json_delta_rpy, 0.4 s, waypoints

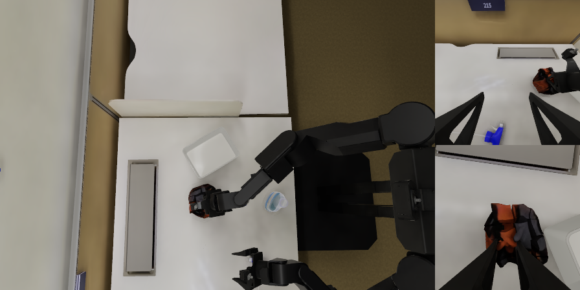R 594 8 102, 44 7 -89, 13 -99 -1, 30. L 490 218 263, 82 0 -57, 0 -100 -1, 79. Camera 555 -14 1367, -1 -17 -98, -100 2 1

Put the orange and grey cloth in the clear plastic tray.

{"right": {"position": {"x": 7.7, "y": -1.1, "z": 16.1}, "rotation": {"roll": -0.6, "pitch": -2.8, "yaw": 0.8}, "grip": 0.00}, "left": {"position": {"x": 0.0, "y": 0.3, "z": 0.0}, "rotation": {"roll": -0.1, "pitch": -0.1, "yaw": -0.2}, "grip": 0.80}}
